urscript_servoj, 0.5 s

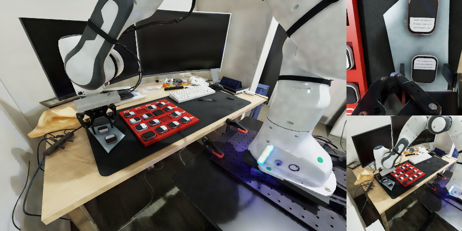R joints 29 40 5 -101 -7 141 44, 544 364 15, -1 0 -100, 12 99 -1, 66. Camera -3 475 368, 61 -60 -52, -70 -72 1
servoj([0.5060, 0.7013, 0.0873, -1.7700, -0.1219, 2.4572, 0.7652])
rq_move(64)

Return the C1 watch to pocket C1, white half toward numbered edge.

servoj([0.5019, 0.6959, 0.0938, -1.7761, -0.1268, 2.4611, 0.7678])
rq_move(63)
